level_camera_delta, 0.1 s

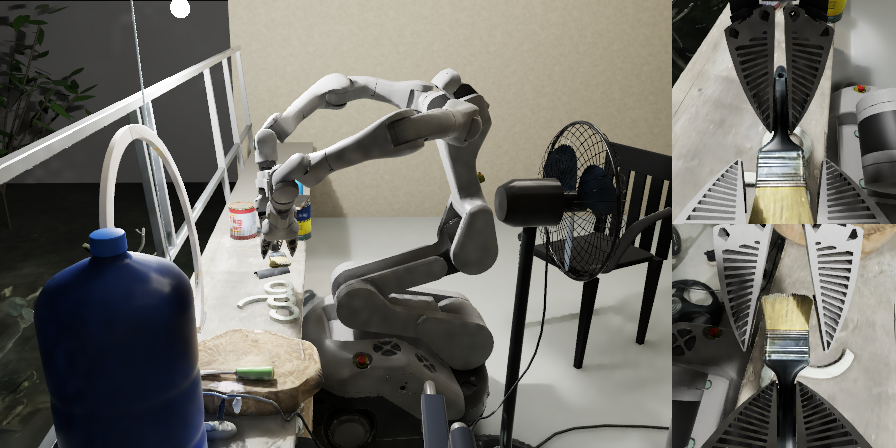R -192 715 1755, 10 91 -41, -97 0 -24, 15. L -177 714 1696, -12 83 55, 97 0 22, 76. Camera 877, 0 34 94, 100 0 0

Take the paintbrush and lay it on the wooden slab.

R500500500500500500486 L498503505500500500501
